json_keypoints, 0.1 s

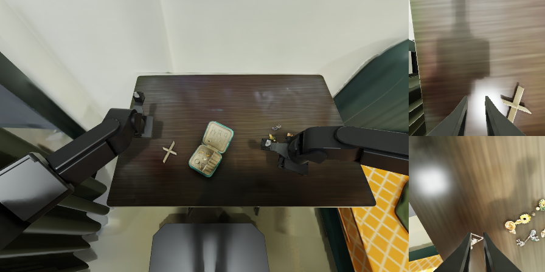R 433 -225 86, 8 11 -99, 95 -29 5, 16. L 558 230 88, 37 -3 -93, -8 -100 0, 21. Base. Camera 221 24 637, 50 0 -87, 0 -100 0
{"right": {"points": [423.0, -238.3, 205.4, 416.0, -220.3, 85.6, 450.0, -230.7, 87.4]}, "left": {"points": [513.7, 233.2, 199.5, 556.6, 209.7, 88.1, 559.9, 250.7, 88.3]}, "base": [0.0, 0.0, 0.000]}

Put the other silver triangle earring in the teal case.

{"right": {"points": [426.6, -211.9, 206.7, 423.3, -191.1, 87.5, 452.7, -201.3, 89.0]}, "left": {"points": [513.5, 233.1, 199.3, 556.3, 209.3, 87.8, 559.6, 250.9, 88.0]}}
